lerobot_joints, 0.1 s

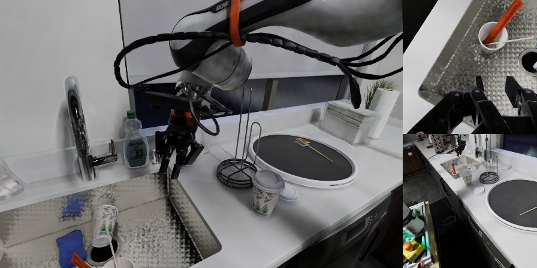R joints 46 34 -18 -82 39 108 71, 530 469 176, -28 38 -88, 82 57 -2, 31. Camera 135 556 462, 84 -36 -41, -37 -93 4
{"j1.pos": 46.2, "j2.pos": 34.4, "j3.pos": -18.0, "j4.pos": -82.0, "j5.pos": 39.3, "j6.pos": 107.8, "j7.pos": 70.7, "grip.pos": 37}

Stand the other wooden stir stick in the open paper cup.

{"j1.pos": 43.0, "j2.pos": 25.6, "j3.pos": -18.9, "j4.pos": -86.0, "j5.pos": 33.4, "j6.pos": 97.7, "j7.pos": 58.1, "grip.pos": 36}
